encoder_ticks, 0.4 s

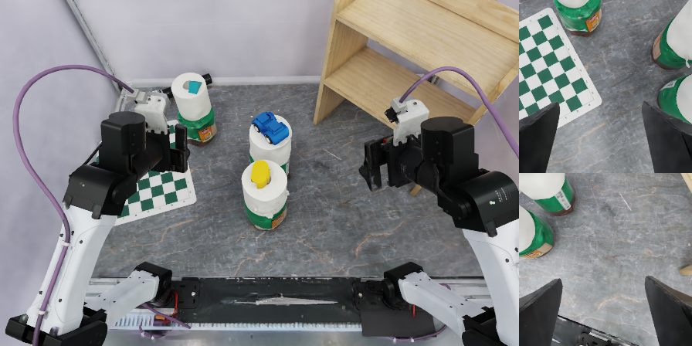R joints 22 55 84 -65 0 0, 211 -216 333, 74 31 -59, 38 -92 0, 79. L joints -18 57 78 -54 -6 -4, 259 238 317, 82 -15 -55, -19 -98 0, 77. Camera -161 11 951, 49 3 -87, 1 -100 -3
2295,2676,3009,1304,2044,2051,79,1843,2694,2931,1431,1976,2007,77

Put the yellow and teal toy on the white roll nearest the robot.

2295,2676,3009,1304,2044,2051,78,1886,2682,2925,1440,2024,2040,76
